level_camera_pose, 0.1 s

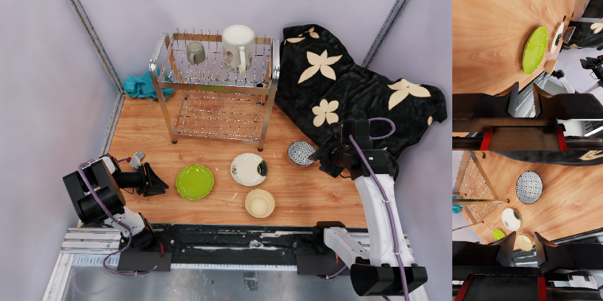R 282 723 388, -4 82 57, 73 41 -54, 44. L -251 883 366, 77 58 26, 55 -81 19, 34. Camera 942, -1 86 51, 100 2 0
R571681347496582557573541446044 L437721342577558526555419519034

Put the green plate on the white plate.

R571681347496582557574541446044 L438723344576559528556419519034
